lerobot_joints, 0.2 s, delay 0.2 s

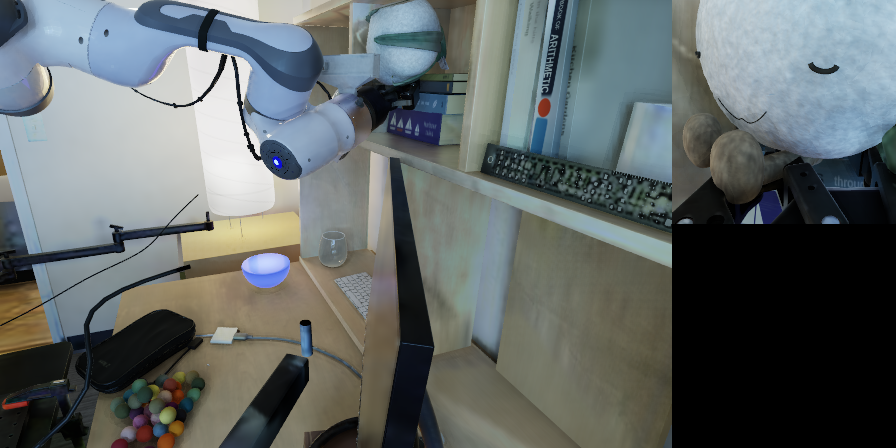R joints 41 41 -56 -88 162 123 50, 884 58 591, 87 39 30, 41 -91 -1, 40. Camera 411 -650 611, 39 85 -35, 91 -42 0
{"j1.pos": 40.6, "j2.pos": 41.2, "j3.pos": -55.9, "j4.pos": -87.9, "j5.pos": 161.9, "j6.pos": 122.6, "j7.pos": 50.4, "grip.pos": 45}

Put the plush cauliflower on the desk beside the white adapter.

{"j1.pos": 38.3, "j2.pos": 37.5, "j3.pos": -51.3, "j4.pos": -89.6, "j5.pos": 160.6, "j6.pos": 120.8, "j7.pos": 46.6, "grip.pos": 45}
